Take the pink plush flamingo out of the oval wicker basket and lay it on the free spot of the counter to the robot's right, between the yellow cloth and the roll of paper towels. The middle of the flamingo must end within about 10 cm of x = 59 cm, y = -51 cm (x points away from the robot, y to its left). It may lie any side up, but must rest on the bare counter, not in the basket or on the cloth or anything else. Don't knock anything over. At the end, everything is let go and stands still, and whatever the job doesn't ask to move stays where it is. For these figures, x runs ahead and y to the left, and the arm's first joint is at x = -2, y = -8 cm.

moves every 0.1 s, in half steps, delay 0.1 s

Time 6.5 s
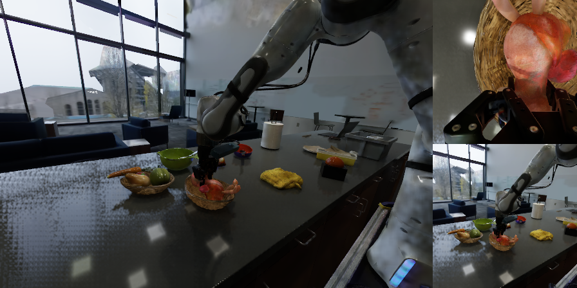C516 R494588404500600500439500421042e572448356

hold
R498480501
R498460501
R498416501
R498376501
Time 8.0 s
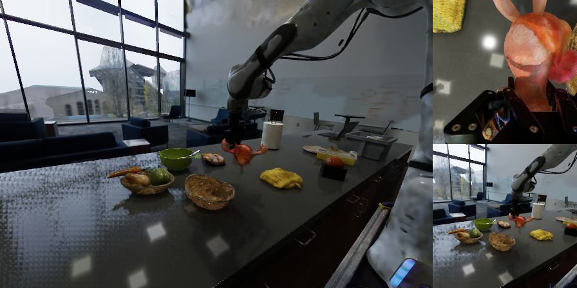C516 R528557434503600502431504427041e591436350

R601496624495508507490
R599496631495508507490
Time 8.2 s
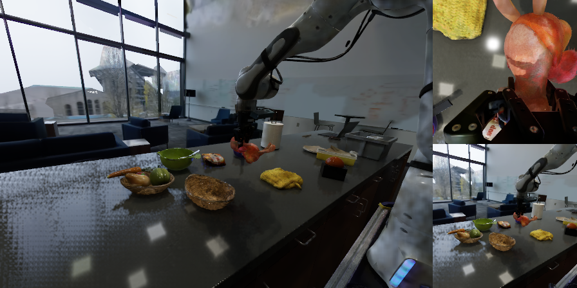C516 R539557442503600502429504430041e594436352

R597500638495508507490
R597502641494510508490
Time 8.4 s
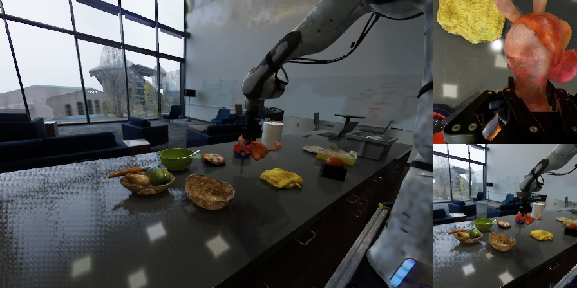C516 R549556451503600503426504433041e595436354

R596504644494510508490
R597506648494510508490
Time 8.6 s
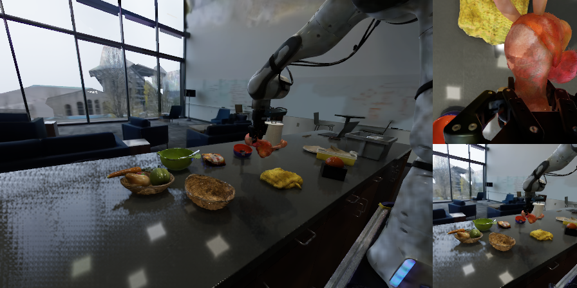C516 R559556460503600502424504436041e597438358

R585506640495506507490
R576506632495504507490
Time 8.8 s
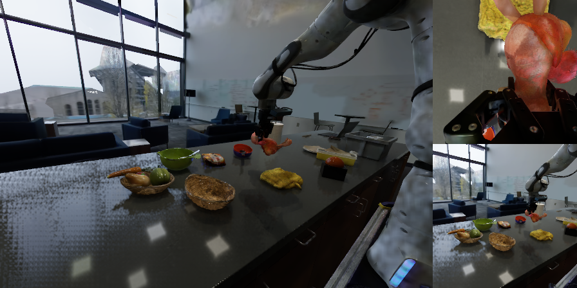C516 R569556469503600502421504439041e598441363

R551506608495500507490
R530506589496498508490
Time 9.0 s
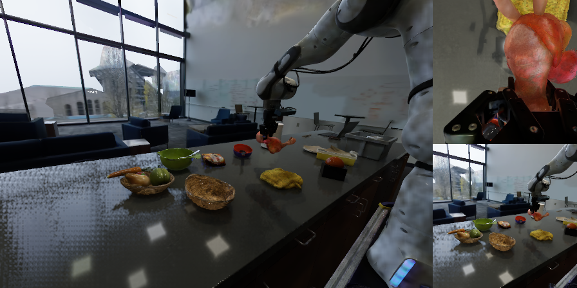C516 R577556477504600501420504441041e599444368

R504506561496496508490
R488504541496494508490
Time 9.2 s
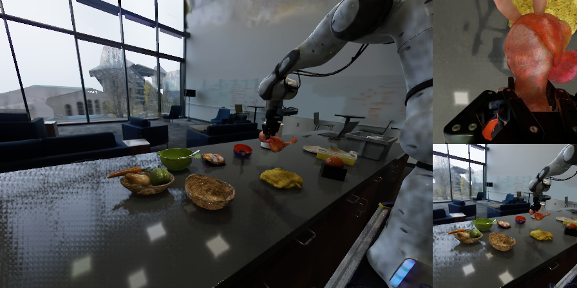C516 R582556482504600501419504441041e599446371

R479502528496494508490
R477500522496494508490
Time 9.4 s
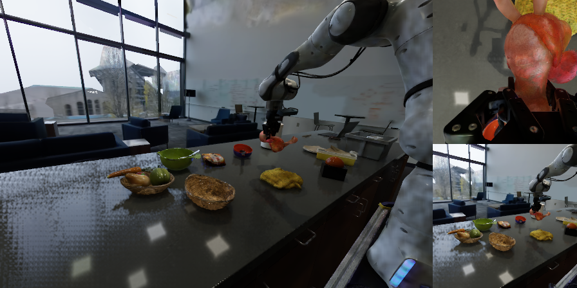C516 R582557484504600501419504441041e599447373

R477500519496494508490
R477500519496494508490
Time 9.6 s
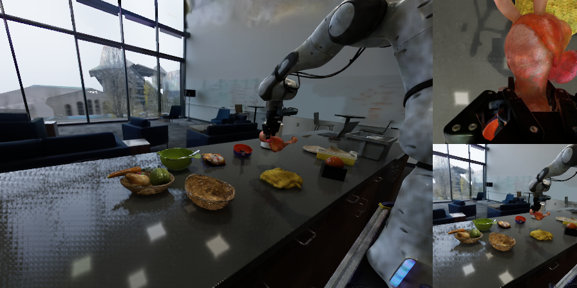C516 R582557484504600501419503441041e599448373

R481500521498496507490
R487498519
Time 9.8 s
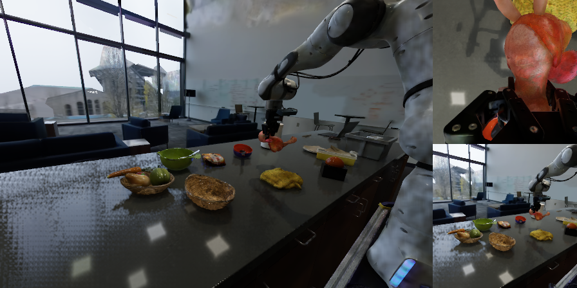C516 R581557484502600500420501440041e599448374

R493498514
R498496507
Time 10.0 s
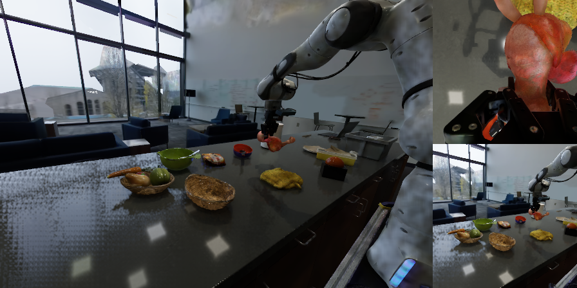C516 R579557486501600499420500439041e599449375

R501496502
R502496499
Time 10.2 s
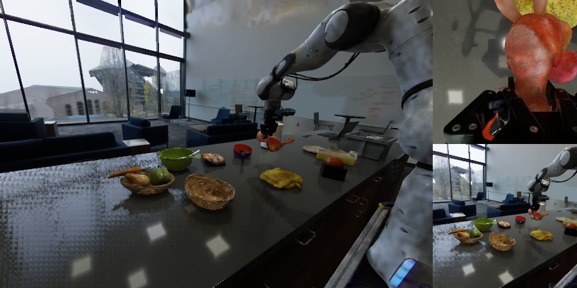C516 R579557486501600500421500439041e598450376

R503496497
R502498496
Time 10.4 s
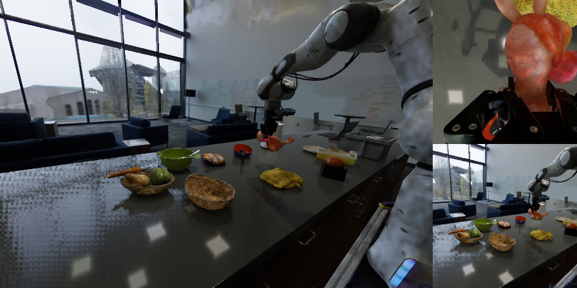C516 R579557487501600500420500439041e598450376

R501498494
R499498496
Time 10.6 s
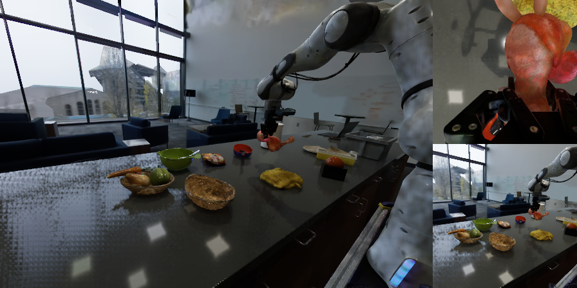C516 R579557487500600500420500439041e599450376

R499498496
R501498494
R502498496
R502498496
R517498512
R530498527
R564498564
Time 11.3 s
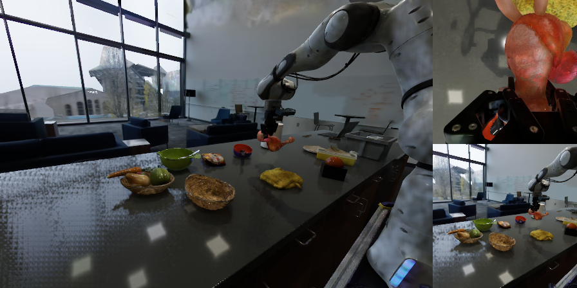C516 R580557487500600500420500439041e599450376

R591500599
R609522628
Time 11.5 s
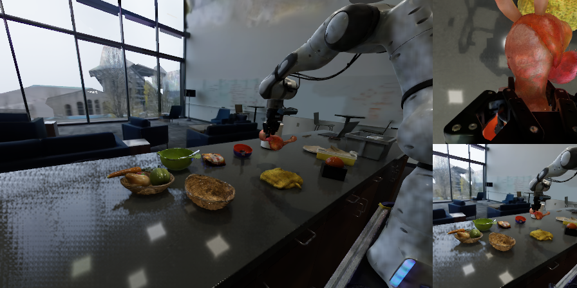C516 R585555489500600500420500439041e601451377

R616548645
R595594629
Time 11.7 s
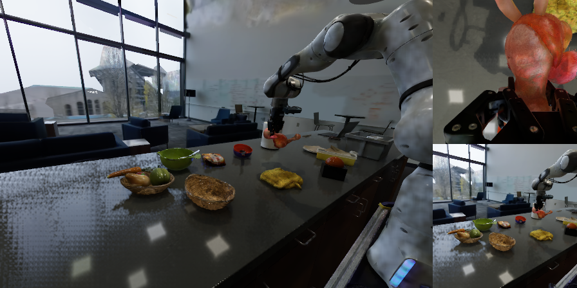C516 R593554497499600500420499440041e603456382

R568630610
R534646578
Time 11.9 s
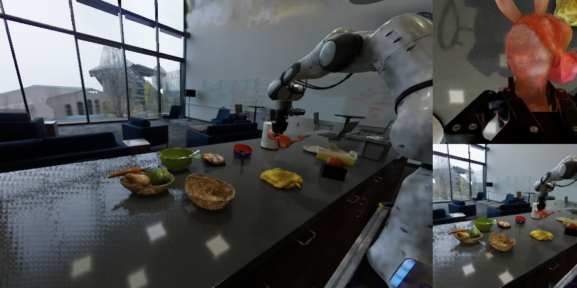C516 R602560505499600499420499440041e606464389

R511646556
R495624541
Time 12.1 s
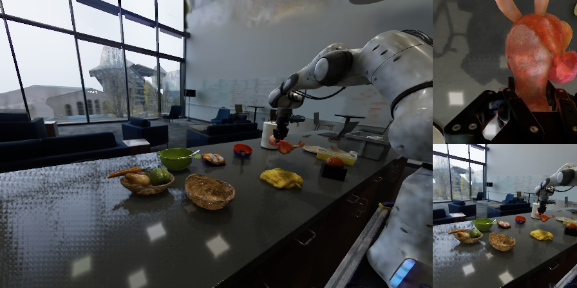C516 R606571509499600498420498440041e608473394

R493606535
R495582528507498499490
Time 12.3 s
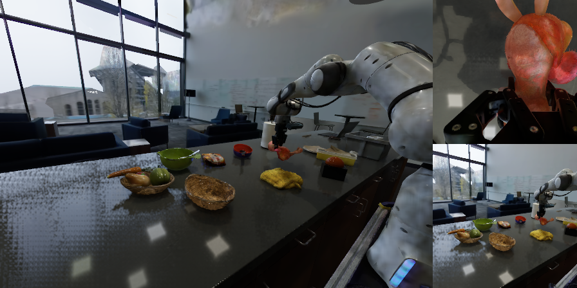C516 R606580510500600497420498440041e607479397

R496568524506498501490
R497550521
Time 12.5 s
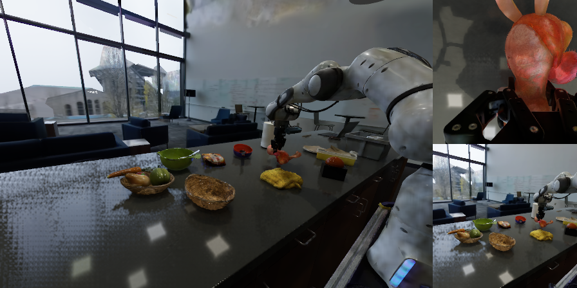C516 R606586511500600497420498440041e607483398

R497540521
R498528523
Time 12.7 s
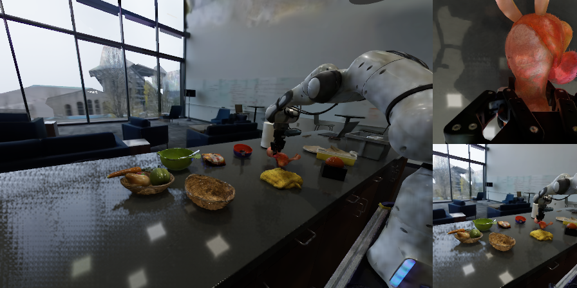C516 R606590510500600497420498439041e607485399

R498520523506500498490
R497516521506500498540
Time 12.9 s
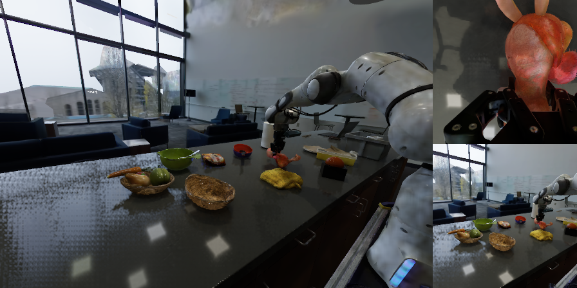C516 R606591511499600497420498439041e607486399

R498514520506500498540
R498514520506500498540
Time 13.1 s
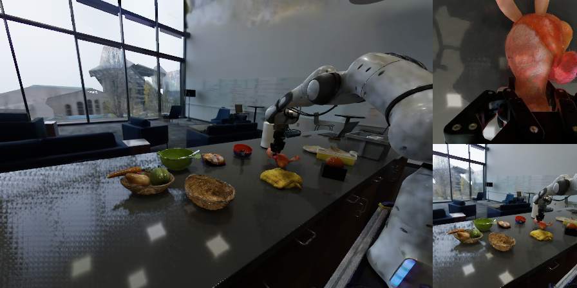C516 R606591511499600497420498439045e607486399

R497514518506500498537
R499514514504500499525
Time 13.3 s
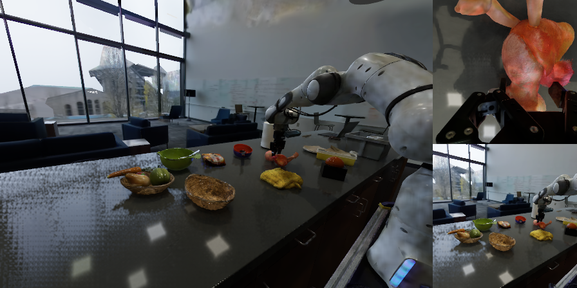C516 R606591512500600498420499439067e607486399

R498512510502500499513
R499508506
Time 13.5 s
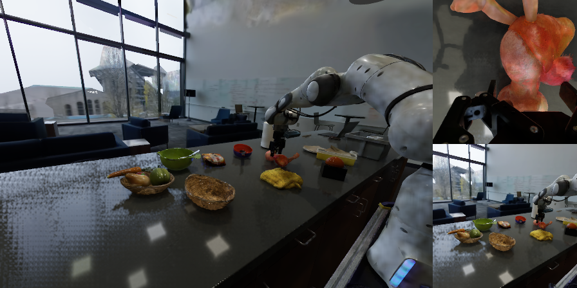C516 R606592513500600499421499439086e607487399

R498502504
hold
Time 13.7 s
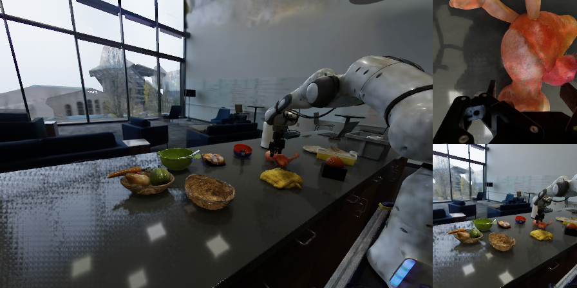C516 R605593513500600500421500439086e607489400

R500496497
R502496496
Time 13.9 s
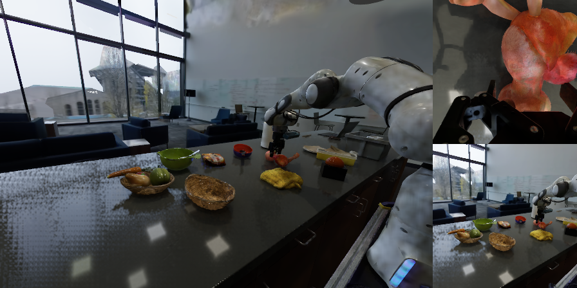C516 R605593514500600500421500439086e607489400

R502496493
R502498493
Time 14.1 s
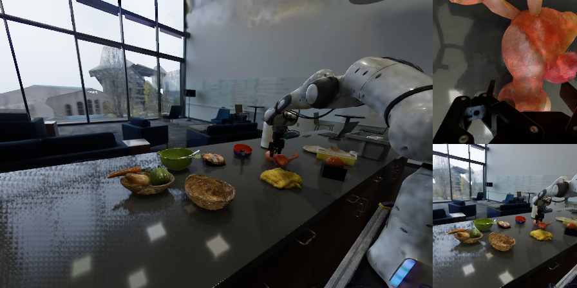C516 R605593514500600500421500439086e607489400

R502498493
R502498493
R502498493
R501498494
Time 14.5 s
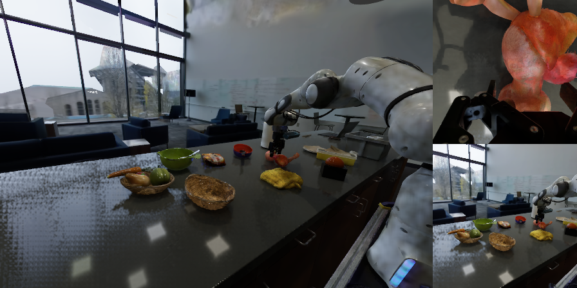C516 R605593514500600500421500439086e607489400

R500496497
R500496497
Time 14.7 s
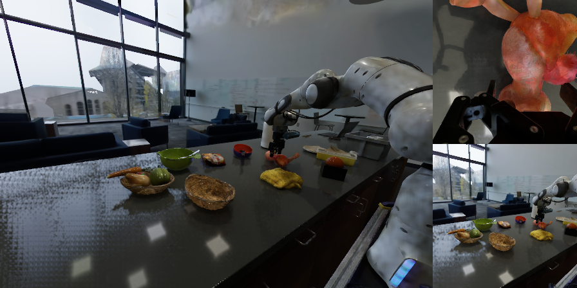C516 R605593514500600499421500439086e607489400

R500496497
R500496497
R500496497
R500496497
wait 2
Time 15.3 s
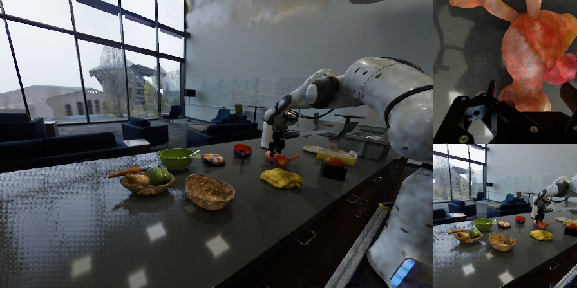C516 R605593514500600499421500439086e607489400

hold
hold
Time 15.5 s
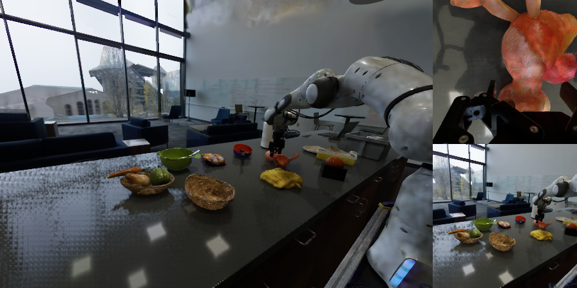C516 R605592514500600499421500439086e607489400

hold
R500484497
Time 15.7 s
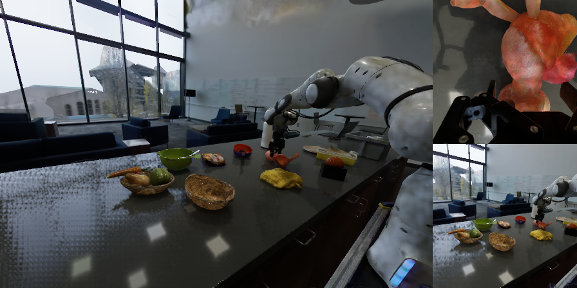C516 R605592513500600499420500439086e607489400

R499464498
R500424500
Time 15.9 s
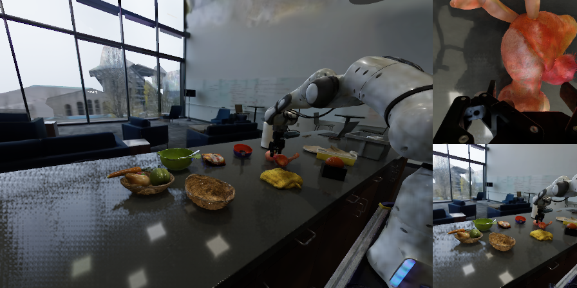C516 R605592513500600499420500439086e607488400

R499392498
R501364492
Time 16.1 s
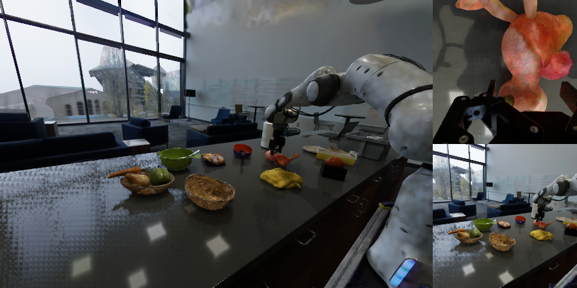C516 R605587514500600499420500439086e607486399

R502350483
R503374463
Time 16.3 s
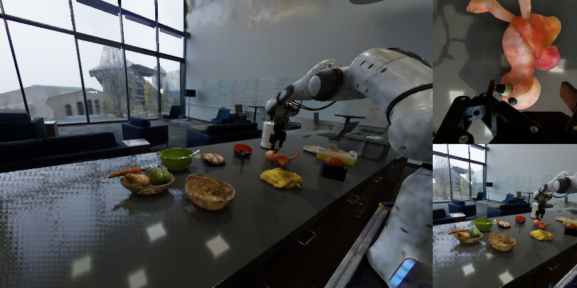C516 R605577514499600499420499440086e607481397

R503404448
R504450452
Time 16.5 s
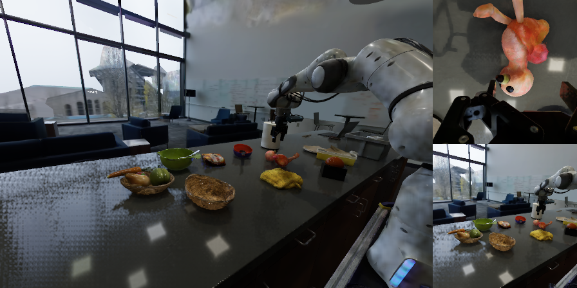C516 R605565512499600500420499440086e607474395

R505484465
R504504483
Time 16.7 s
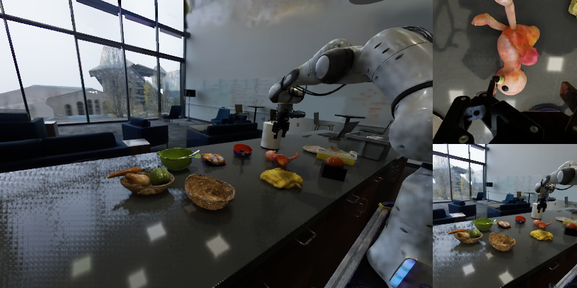C516 R605560508499600499420498440086e607468392

R504512499
R505512509505498496500
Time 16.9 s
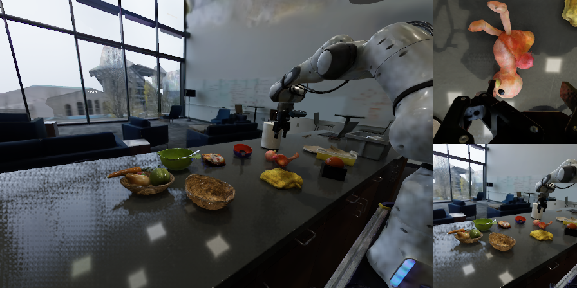C516 R605560506498600497420497440086e607466390

R504508515505498496500
R503504513505498496500
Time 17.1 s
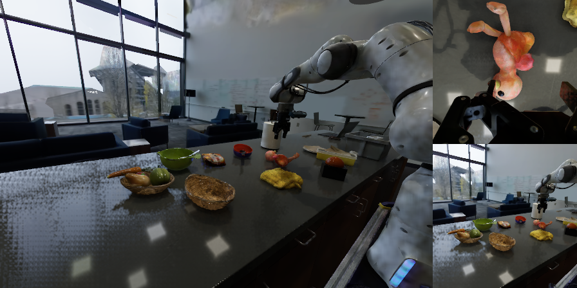C516 R605561506498600498420497440086e607466390

R503502510
R504502507
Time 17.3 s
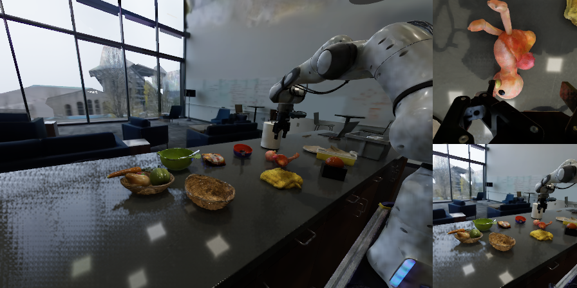C516 R605561506499600499420498440086e607466390

R504502505
R505504503
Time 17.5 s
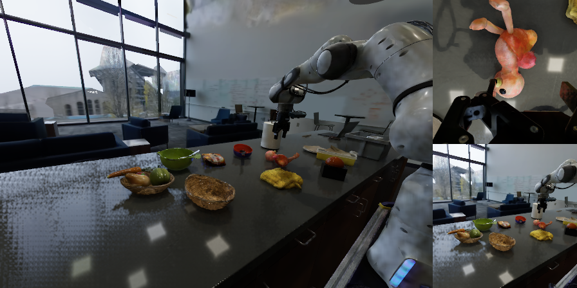C516 R605561507499600499420499440086e607466390

R503504503
R503504503
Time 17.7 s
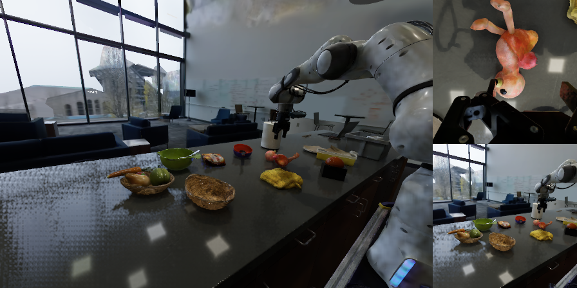C516 R605561507500600499420500440086e607466390

R500504503
hold
hold
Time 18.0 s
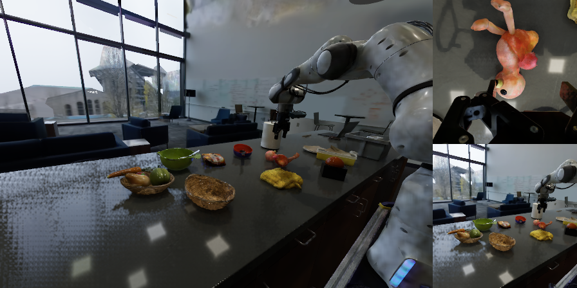C516 R606561507500600499420500439086e607466390

hold
hold
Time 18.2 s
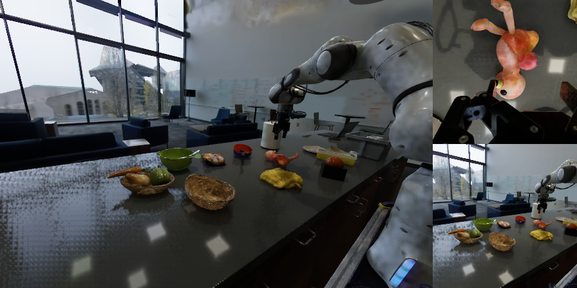C516 R606562507500600499420500439086e607466390

hold
hold
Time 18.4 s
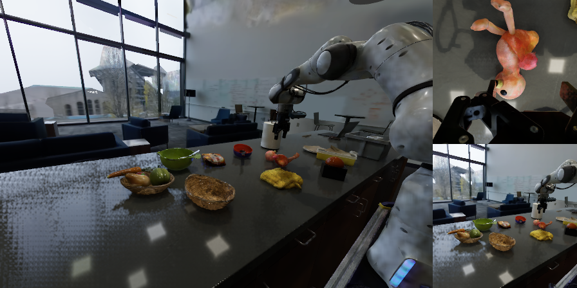C516 R606562507500600499420500439086e607466390

hold
hold
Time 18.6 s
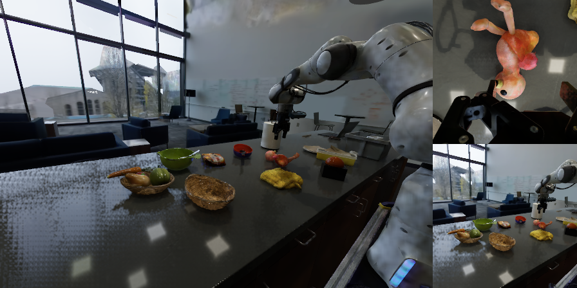C516 R606562507500600499420500439086e607466390

hold
hold
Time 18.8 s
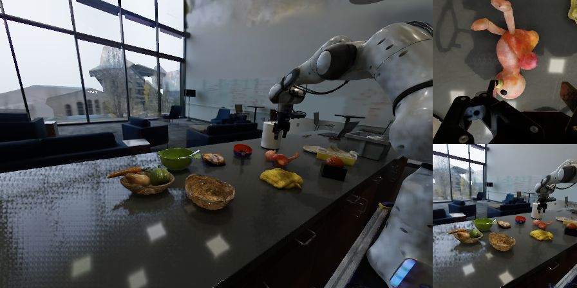C516 R606561507500600499420500439086e607466390

hold
hold
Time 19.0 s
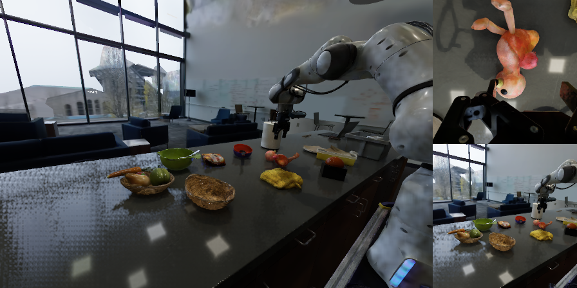C516 R606561507500600500420500439086e607466390

hold
hold
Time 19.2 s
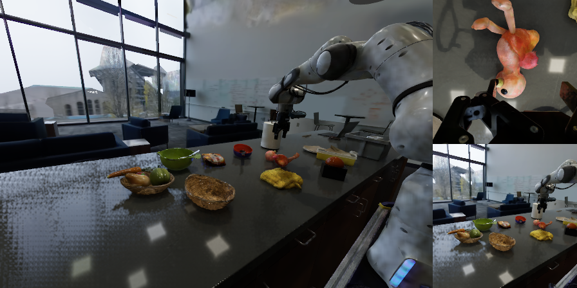C516 R606561507500600500420500439086e607467391

hold
hold
